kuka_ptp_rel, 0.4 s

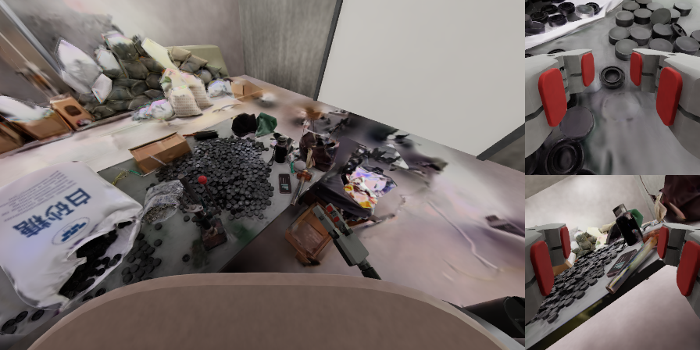R joints -100 88 -132 13 18 93 -155, 456 -307 132, 92 39 10, 38 -76 -53, 106. L joints -7 -64 112 -100 -63 -62 29, 108 632 27, 76 32 -57, 36 -93 -4, 49. Torso joints 94. Base. Camera 76 1 823, 66 1 -75, 0 -100 -1

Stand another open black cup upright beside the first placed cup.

L: PTP_REL {A1 -0.51, A2 0.09, A3 0.14, A4 0.50, A5 -0.13, A6 -0.06, A7 -0.20}
L: GRIP(51.1)
